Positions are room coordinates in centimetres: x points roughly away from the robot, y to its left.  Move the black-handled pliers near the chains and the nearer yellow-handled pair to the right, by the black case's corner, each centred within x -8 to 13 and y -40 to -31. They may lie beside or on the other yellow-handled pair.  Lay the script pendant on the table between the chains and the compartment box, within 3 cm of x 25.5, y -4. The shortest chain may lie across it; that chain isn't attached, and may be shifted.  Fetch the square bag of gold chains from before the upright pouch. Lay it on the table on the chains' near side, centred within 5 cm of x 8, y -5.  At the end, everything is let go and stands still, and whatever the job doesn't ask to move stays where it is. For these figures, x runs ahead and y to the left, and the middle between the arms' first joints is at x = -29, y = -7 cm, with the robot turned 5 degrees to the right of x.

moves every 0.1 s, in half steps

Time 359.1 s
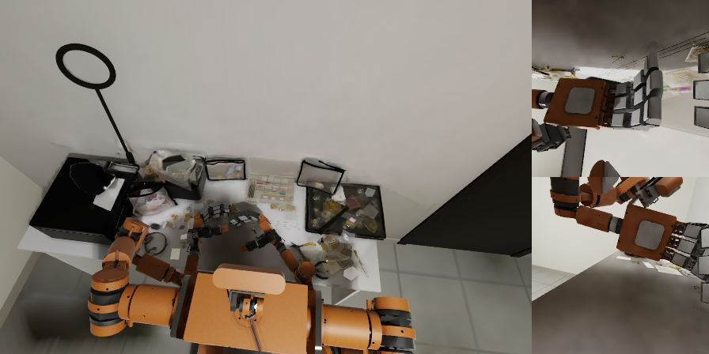C558 R482810357423513438530422446113e567799250 L463806375599492488514580558114e368775337

R497500526 L495500529
R497500526 L495500529
R498498516 L498500516
R499498514 L496500517
R498500518 L496500522
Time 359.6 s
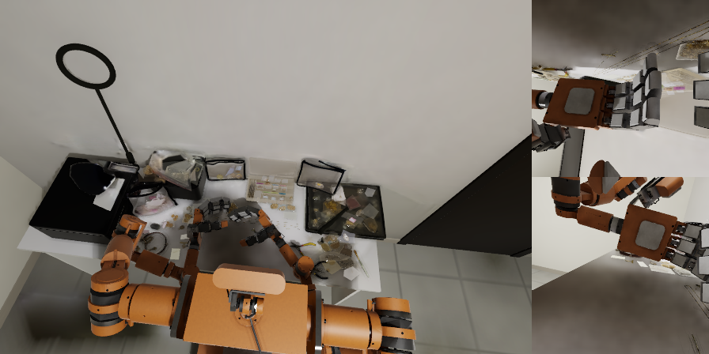C558 R481810363423514438530422446113e566799256 L462806381599492488514580558114e367773338

R498500520 L496500522
R498500520 L496500520
R498500518 L496502519
R497500514 L498502516
R497500512 L498500516
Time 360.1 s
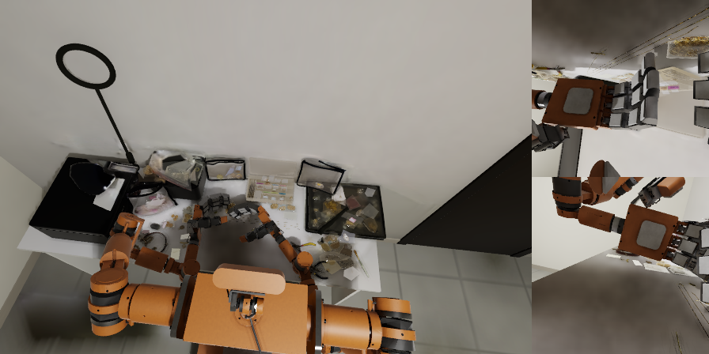C558 R481811367423514438530421446113e566799260 L461806386599492488514580558114e366771340

R497500512 L497500514
R499500508 L497500508
R501500508 L499500508
R499500508 L499502510
R499502508 L499502510
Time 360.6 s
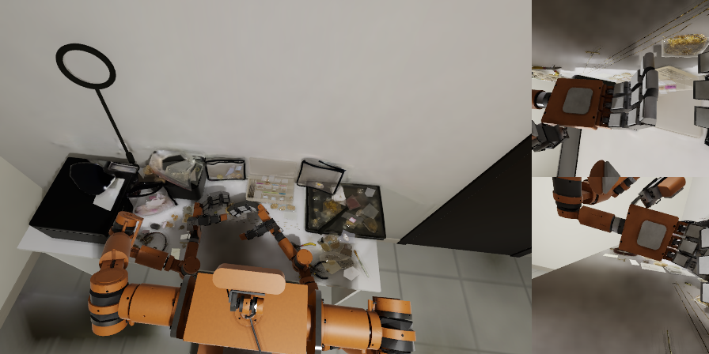C558 R480811370423514438530421446113e566799263 L461806388599492488514580558114e365770340

R499502508 L497502508
R499500508 L497500508
R501500506 L499502506
R501500506 L499500506
R499500506 L499500506
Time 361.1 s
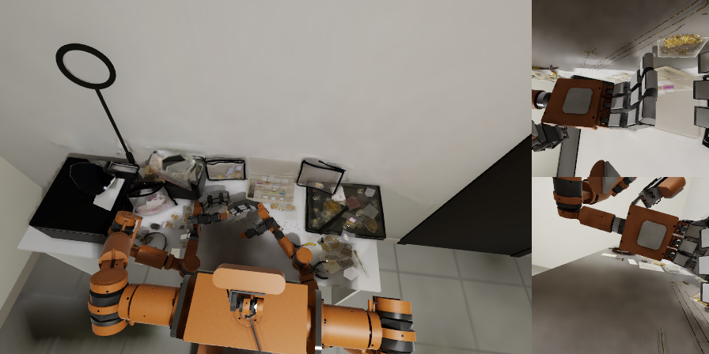C558 R480811371423514438530421446113e566799265 L460807390599492488514580558114e365769341

R498502504 L499500506
R498502504 L498502504
R500500504 L498502504
R500500504 L501500506
L500500504
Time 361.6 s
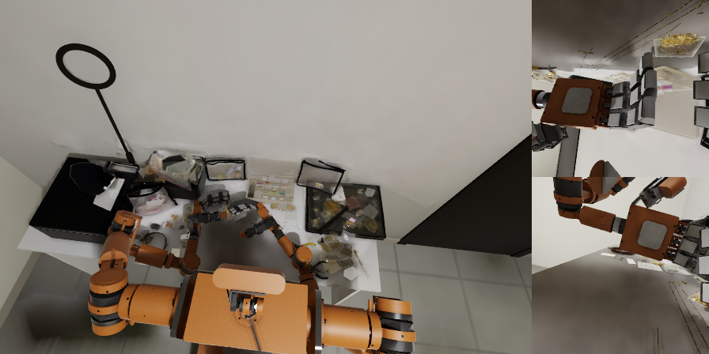C558 R480811372423514438530422446113e566799266 L460807391599492488514580558114e365769341

R500502502 L498502502
R500502504 L498504502
R498502504 L500504504
R498502504 L500502504
R500502504 L498502504
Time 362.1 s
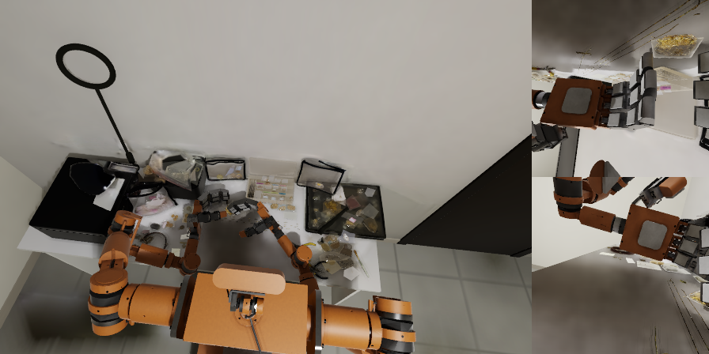C558 R480812373423514438530422446113e566799267 L460807392599492488513580558114e365769341

R500502502 L498504502
hold
Re510504501
Re510504503
hold
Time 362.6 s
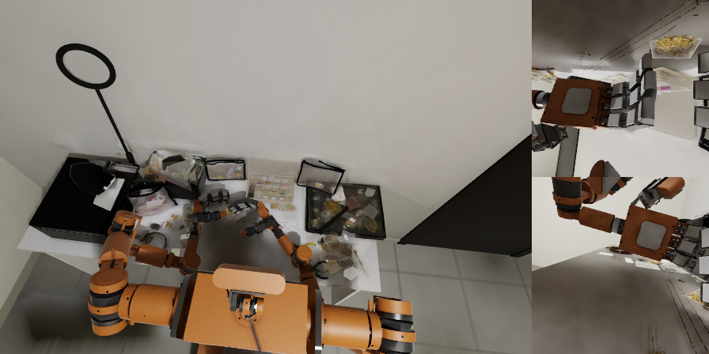C558 R480812374423513438530422446113e567799267 L459808393599492489513580558114e365769341

hold
hold
R500504498 L500502502
R500506496 L500506504
R500506496 L502508504
R498506498 L502508504
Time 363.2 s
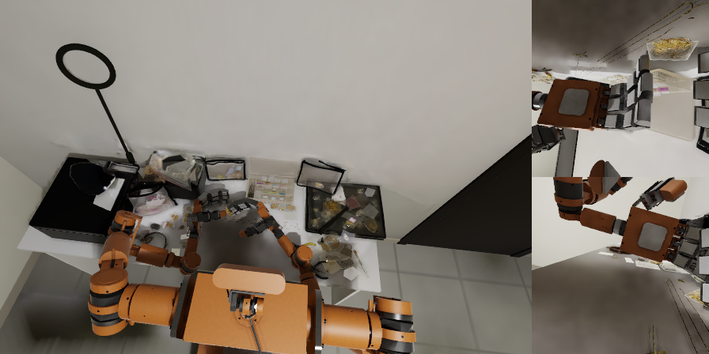C558 R480813374422513438530422445113e567800267 L459809394599492489513580558114e365769341

R498506498 L502508502
R500504500e519508504 L502504502
R500504500e523508506 L502504500
R500506498 L500506500
R500504500 L500506500
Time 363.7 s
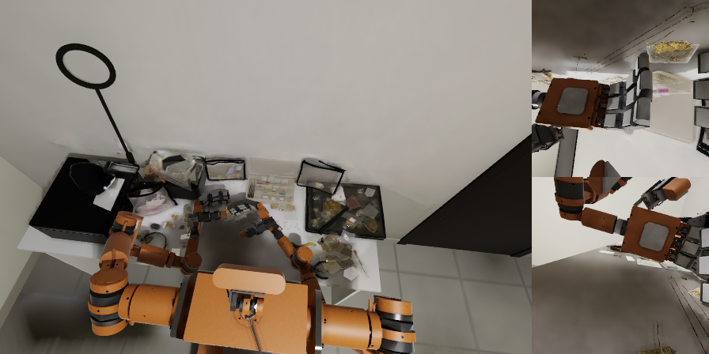C558 R479814373422513438530422446113e570801268 L459810394599491489513580558114e366770341

R498502502 L502504500
R498502502 L502504500
R498502502e519506508 L502504498
R496502504e521506510
R496502504 L502502498
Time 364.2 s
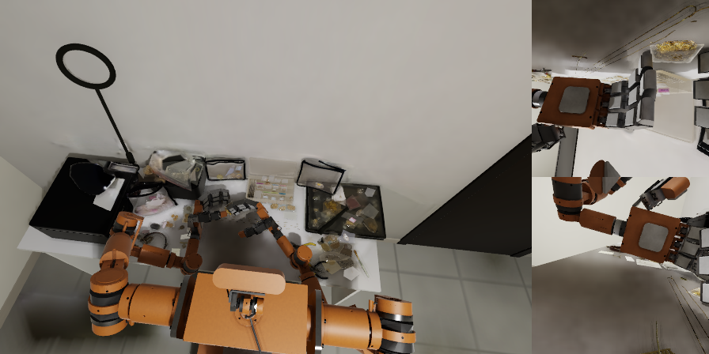C558 R479814374422513438531422446112e572801270 L460810394599491489514580558114e366770340

hold
R498500502 L502502498
R498500504 L504502498
R496500502e517504508 L504500498
Re521506508
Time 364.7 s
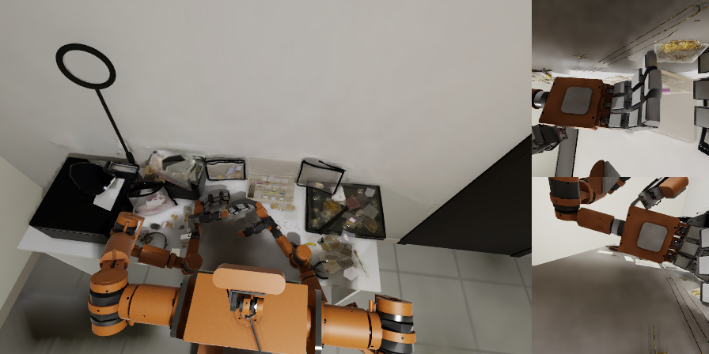C558 R478814374423513438530422446112e573801271 L460810393599491489514580559114e366771340

R500502502
R498500504 L502502498
hold
hold
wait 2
R500502500 L500498500
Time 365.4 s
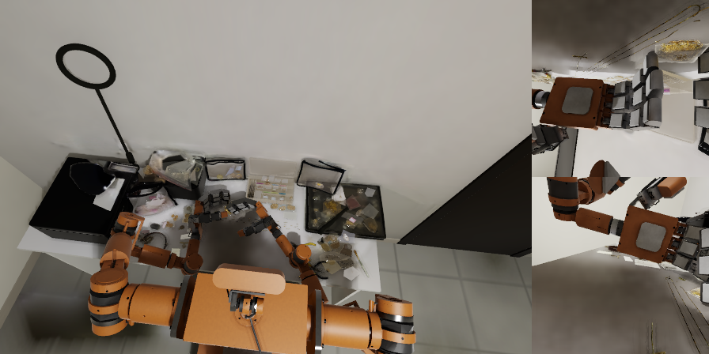C558 R478814375422513438531422446112e574802272 L460810393599491489513580559114e367771340

R500502500 L500494500
L502490500
L502488498
Re517504506 L502488498
Re521506506 L502488498
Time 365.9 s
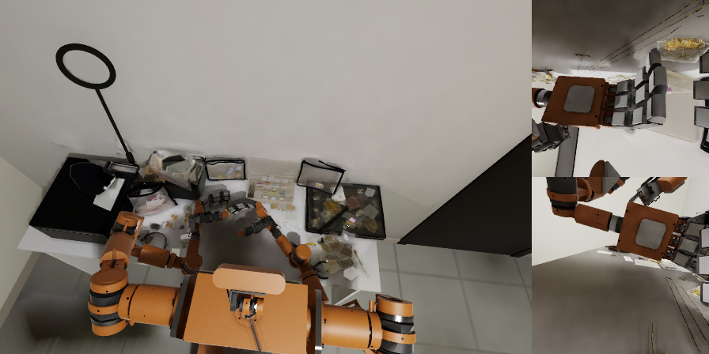C558 R478814375422513438531422446112e575802273 L461809393599492489513580558114e366770341

L500490500
L500490500
L502492498
L502492498
L502492498
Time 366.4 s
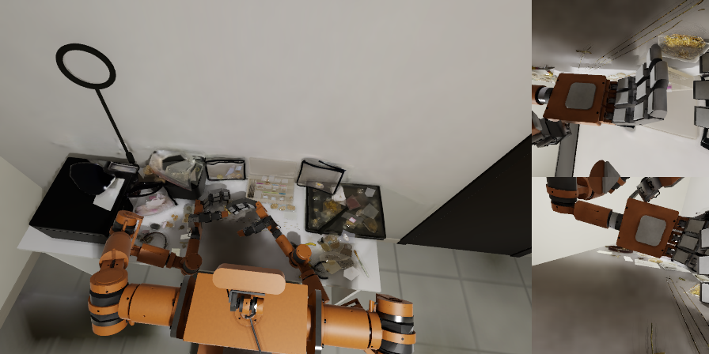C558 R478814375423513438531422446112e576802273 L461807392599492489513580558114e366769341

Re517504506 L502494498
Re519504506 L502494498
L502494500
L502494500
L502496498
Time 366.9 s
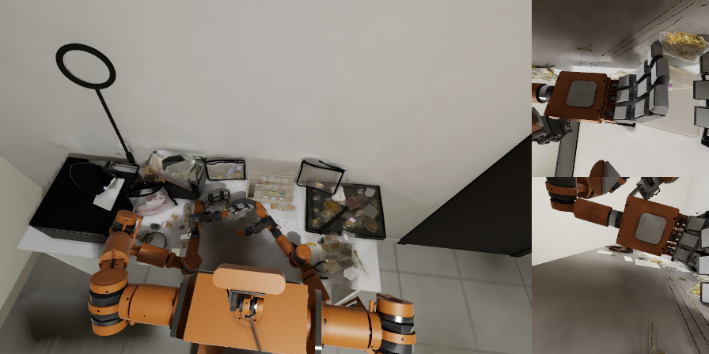C558 R478814375423513438531422446112e578803274 L461806392599492489513580558114e366769341

L502496498
L502496498
L502496498
Re517502506 L502494498
Re517502506 L502494498
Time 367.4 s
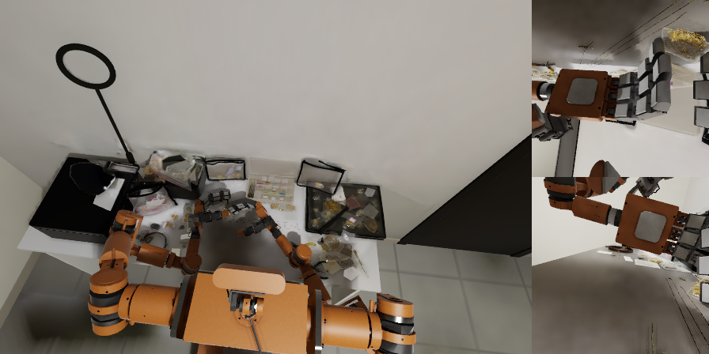C558 R477814375422513438531422446112e579803275 L462804392599492489513580558114e366769341

L502494498
hold
hold
hold
hold
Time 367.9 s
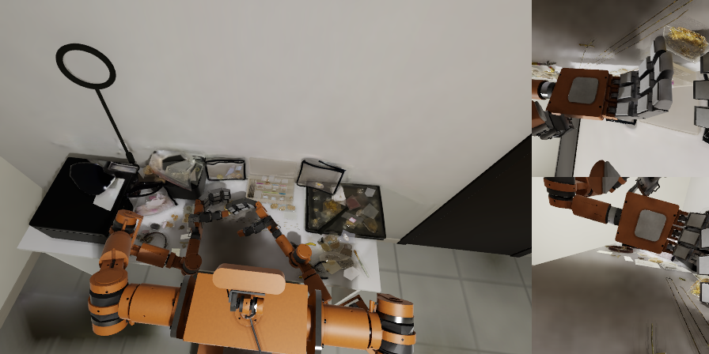C558 R478814375423513438531422446112e580803275 L462804391599492489513580558114e366769342

hold
L502494500
L502490498498500496500
L502488498
L504488496498500496500
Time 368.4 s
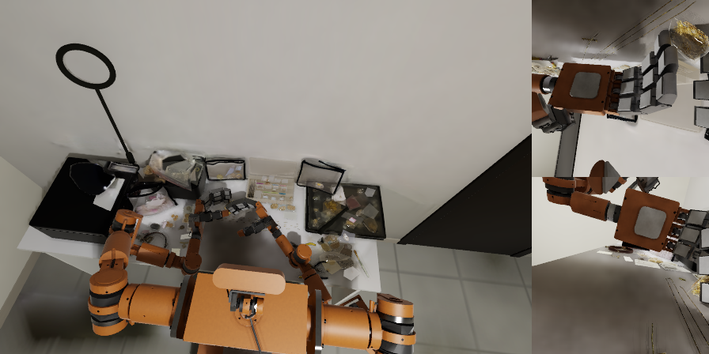C558 R478814375422513438531422446112e580803275 L463802391599489489515581557114e366768342

L506486495496500496500
L504486498
L504488498496500496500
L504488496495500494500
L504490496
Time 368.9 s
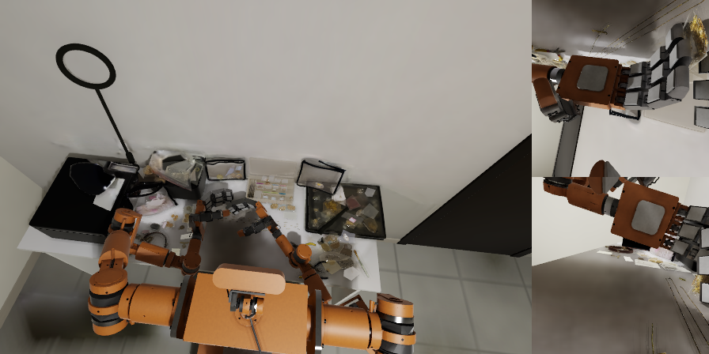C558 R478814375423513438531422446112e580803275 L464799389598486489518582554114e366768342

L504492496498500496500
L502496498
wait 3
L504504498
L507508493
L507510493
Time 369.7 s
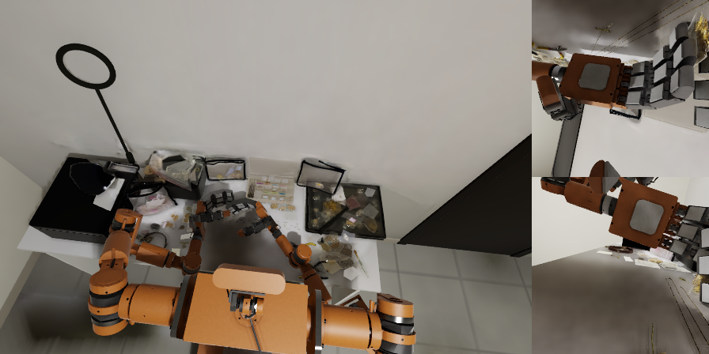C558 R478814375423513438531422446112e580803275 L465799388598485489519583553114e367768342

L505512493
L505512493
L504508496
L504506496
L504508496
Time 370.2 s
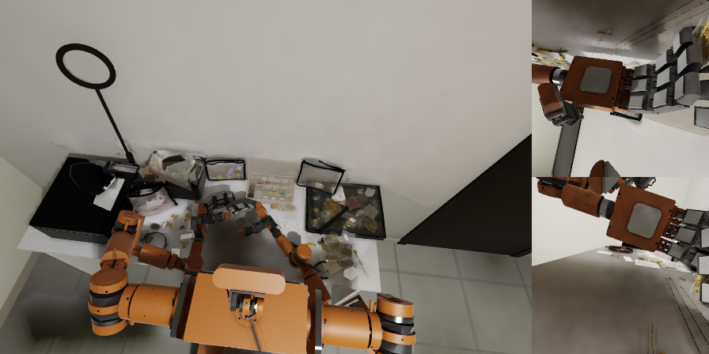C558 R478814375423513438531422446112e580803275 L466801387598484490519582553114e368770342

L504508498
L504508498e511500505
L504506498e511498507
L504506496
L502506498
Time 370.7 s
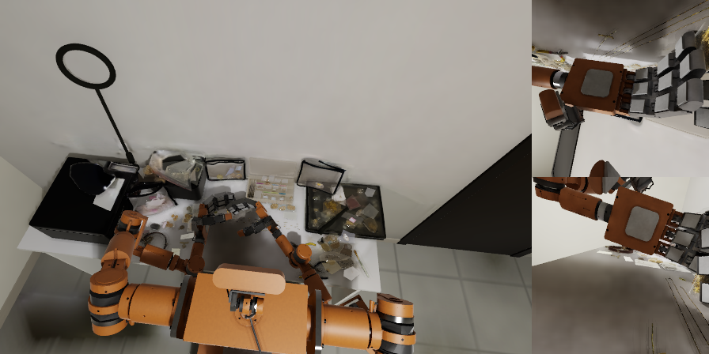C558 R478814375423513438531422446112e580803275 L467803387598484490519582554114e370771342

L502506498
L502504498
L502504498
L502504498
L504504498
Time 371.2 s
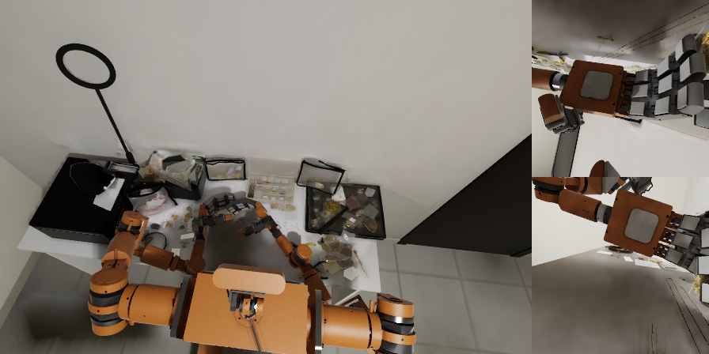C558 R478814375423513438531422446112e580803275 L467804387598484490519582554114e371771342

L504504498
L502506498
L502504498
L504502496
L504502496
